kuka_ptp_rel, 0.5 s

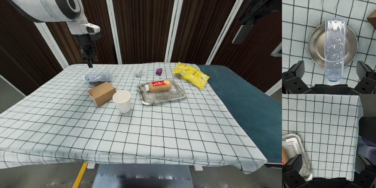R joints 0 -41 1 -154 1 112 45, 323 -243 301, -2 0 -100, -100 -1 2, 85. L joints 8 24 -3 -110 2 134 43, 624 305 131, 0 0 -100, -99 -10 0, 84. Camera 105 -11 357, 74 4 -67, 4 -100 -2

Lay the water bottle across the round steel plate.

L: PTP_REL {A1 -0.10, A2 -0.04, A3 0.08, A4 0.14, A5 0.12, A6 -0.12, A7 -0.06}
L: GRIP(84.7)
